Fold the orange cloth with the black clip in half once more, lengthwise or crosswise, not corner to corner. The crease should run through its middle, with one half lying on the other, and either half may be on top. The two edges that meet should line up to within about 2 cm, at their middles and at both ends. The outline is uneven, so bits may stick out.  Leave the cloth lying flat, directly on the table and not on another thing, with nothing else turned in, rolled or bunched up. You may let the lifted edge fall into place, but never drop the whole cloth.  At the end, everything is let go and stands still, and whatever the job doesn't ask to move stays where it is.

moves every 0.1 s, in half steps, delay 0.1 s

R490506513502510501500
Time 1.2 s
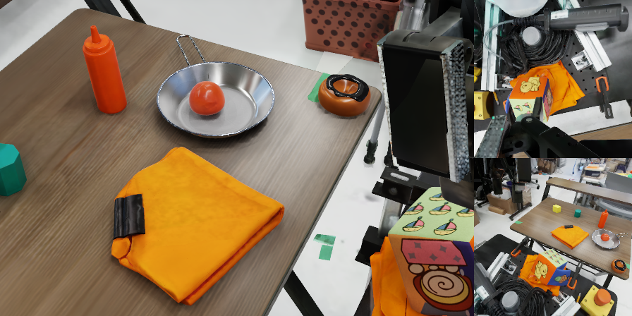C542 R536561319528596493435514425088e625455290

R478512525504522502500
R460524546507538505491
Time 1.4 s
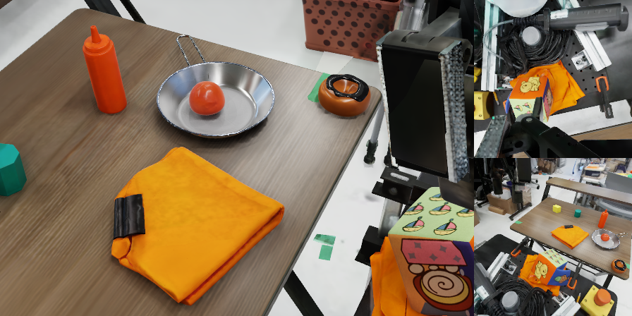C542 R536561319528596493434514426088e624455290

R449534563508552506491
R435546579510566507486
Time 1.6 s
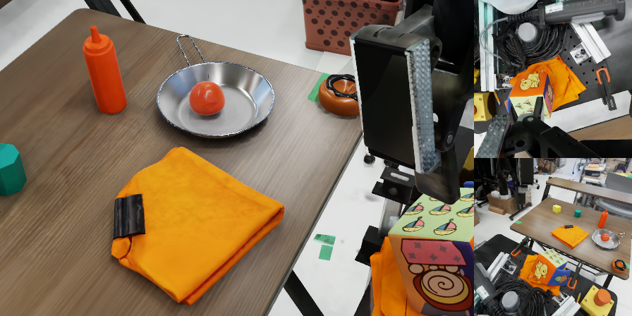C542 R533563322525596493427514433083e622454291

R424556589511576505493
R415568596513586506486
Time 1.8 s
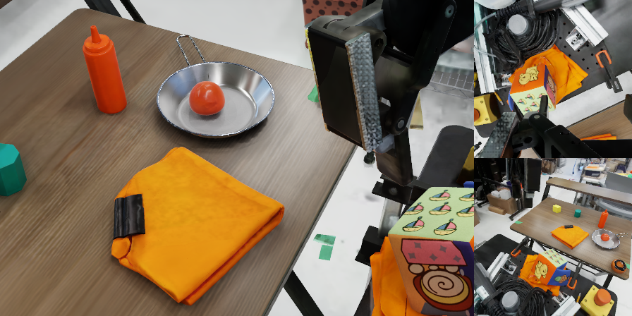C542 R529566328521597492417514446075e617453292

R409578600513592506492
R407592599513596506485
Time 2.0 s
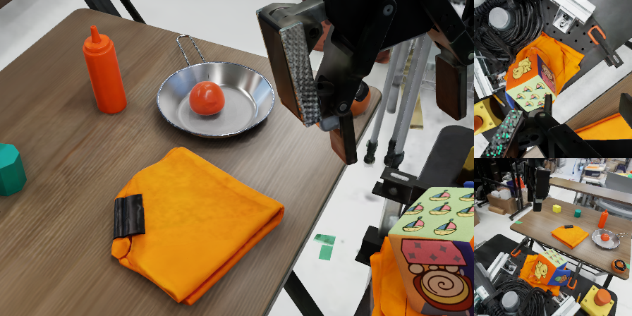C542 R524571335517598491407513467067e610451296

R408600597515598506492
R415606592515596506485
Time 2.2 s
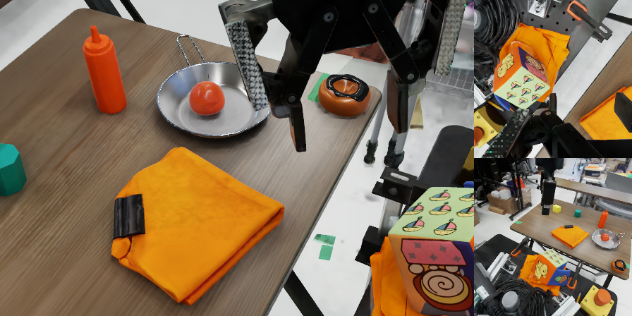C542 R517577342511599491401511491059e602451301

R419610587515592505492
R429608578514586504488
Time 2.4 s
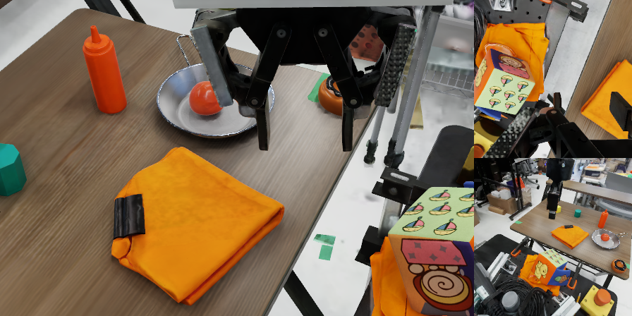C542 R512585349507600493402508516050e593451308

R435604570511580505494
R444592559509570504491
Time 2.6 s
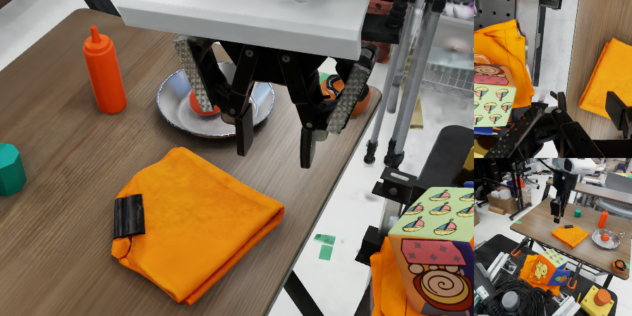C542 R507593355504600495408505538044e586452315

R452580551509560504495
R463560541507544503500
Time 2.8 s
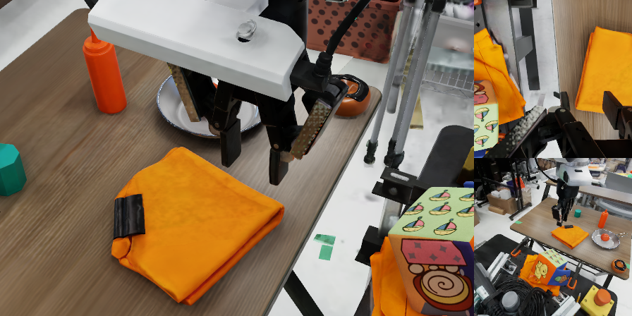C542 R503600358502600497416503554038e580455321

R473542532506532502500
R482524523504520502500
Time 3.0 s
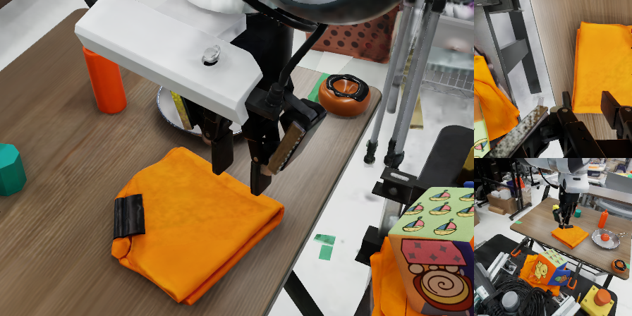C542 R501604361501600498422502563037e576457325

R487510514504510502500
R491504511
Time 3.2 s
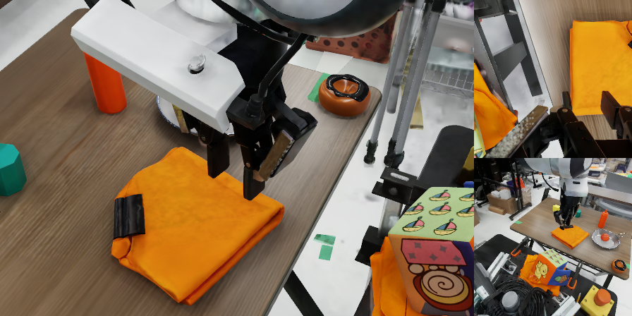C542 R500606362500600499425501566037e575458327

R494500508
R497500507
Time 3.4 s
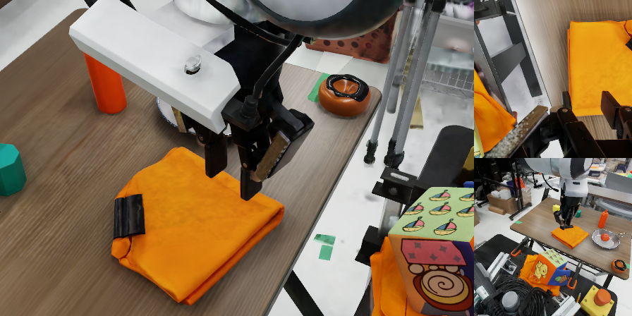C542 R500606362500600499426501567037e574458328

R497500507
R497500507
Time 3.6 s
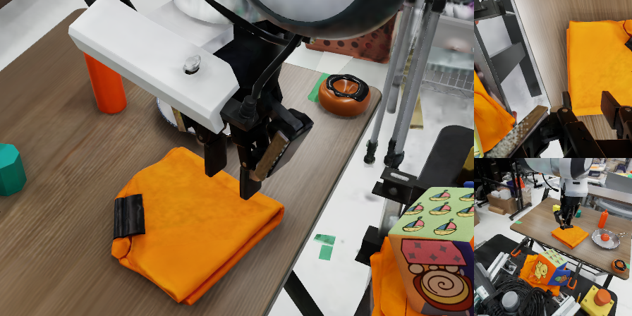C542 R500606362500600499426500567037e574458328

R498502506
hold
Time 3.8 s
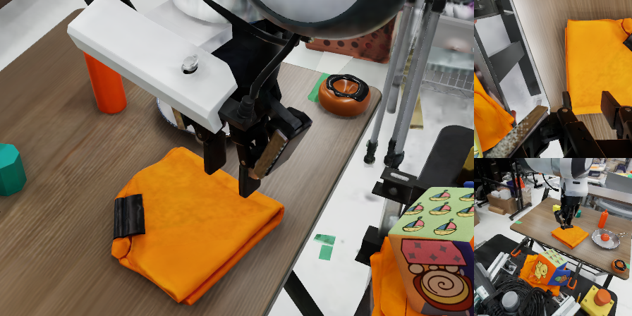C542 R499606363500600500426500567037e574458328

hold
hold
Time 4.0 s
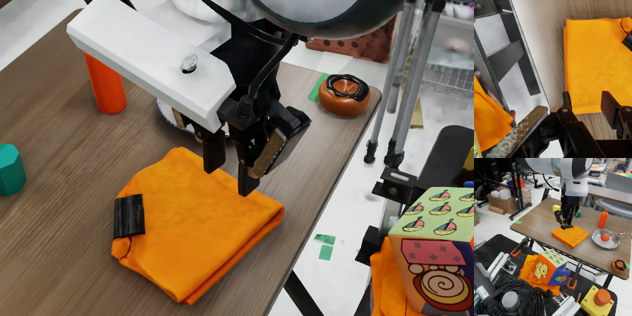C542 R499606363500600500426500568037e574458328

hold
hold
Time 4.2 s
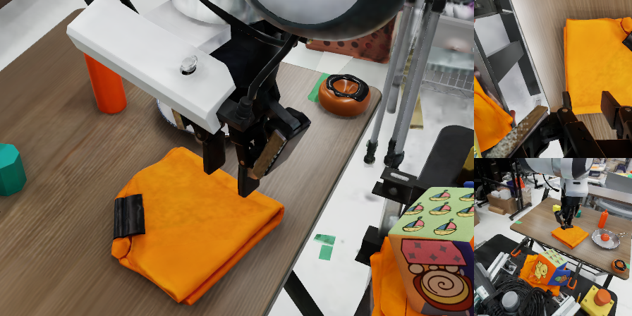C542 R499607363500600500426500568037e574458328

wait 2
R502516496
R505532493
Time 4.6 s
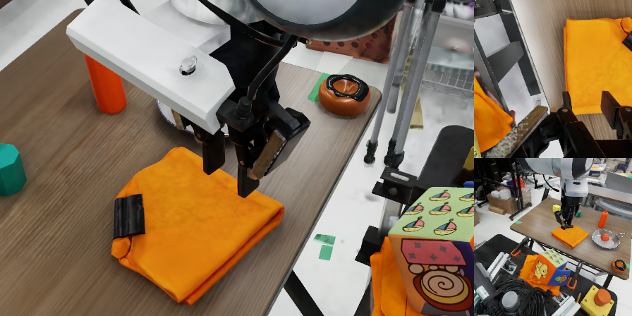C542 R499607363500600500426500568037e574459328

R508560491
R512584488498498499500
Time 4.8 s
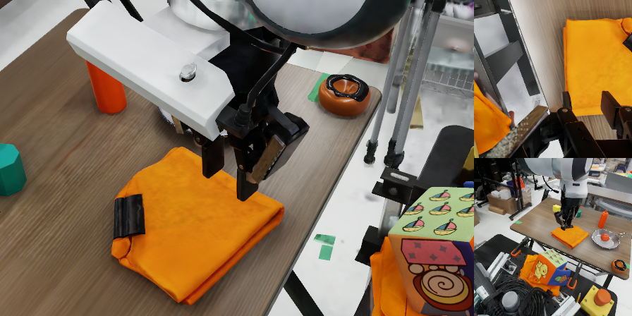C542 R499609363500600501426499567037e572459329

R512596488
R511602490498496499500
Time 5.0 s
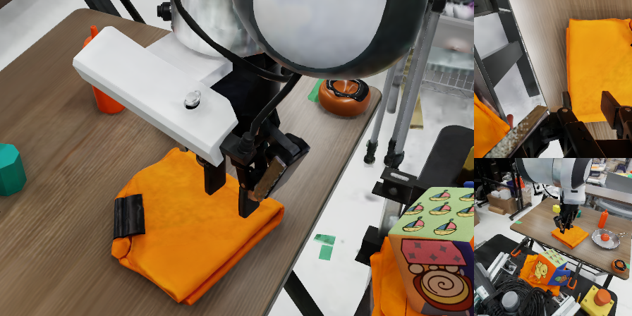C542 R500614362500600501426499567037e569462332

R506584492
R502564496
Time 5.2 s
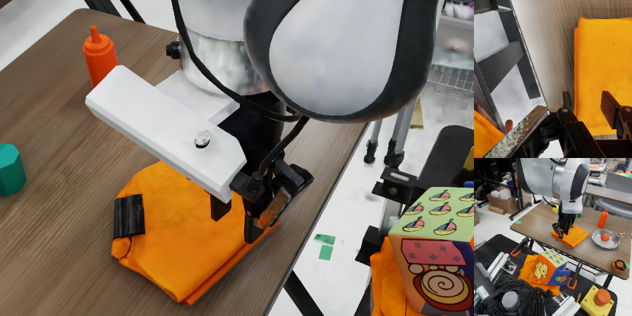C542 R501622361500600500425500566037e565465335

R496536500500500500463
R494514504500500500463
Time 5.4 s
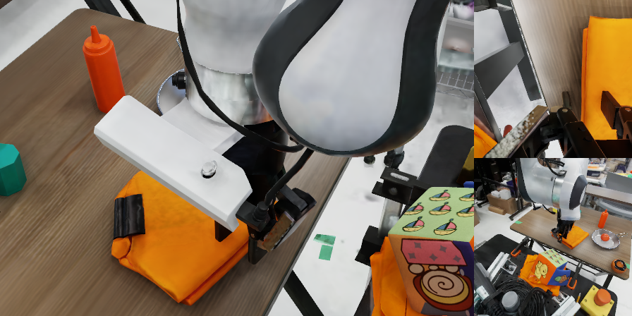C542 R502627361500600500425500566035e562468337

R496502505500500500466
R498498504500500500476
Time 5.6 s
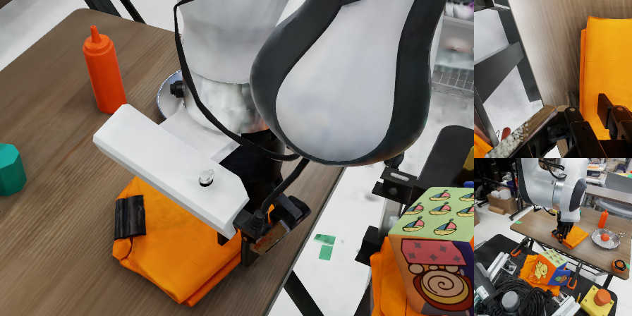C542 R501628361500600500425500566021e560469337

R503500499501500498484
R504500500501500498491
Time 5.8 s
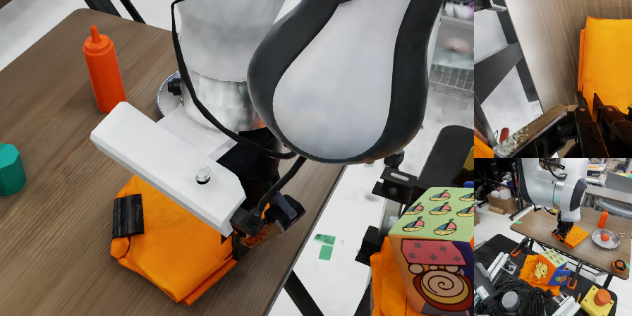C542 R500628361500600500425500566009e560469337

R503500499501500498491
R503500499500500500491
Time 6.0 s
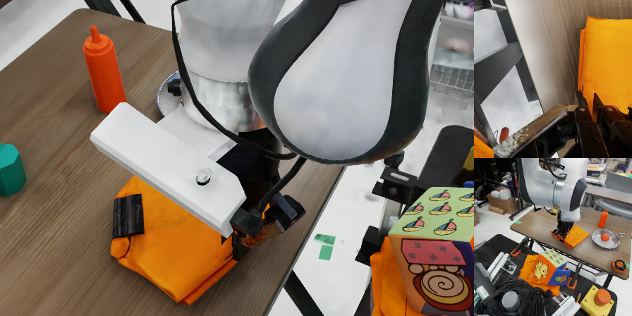C542 R500628361500600500425500566009e560469337

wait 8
R502488501
R499478502498500499491
R496462505
R495448507497500497491
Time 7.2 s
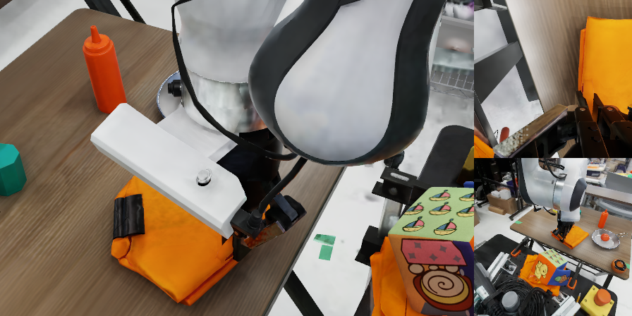C542 R501628361500600500425500566009e560469337

R489432510494500493491
R484422513492500492491
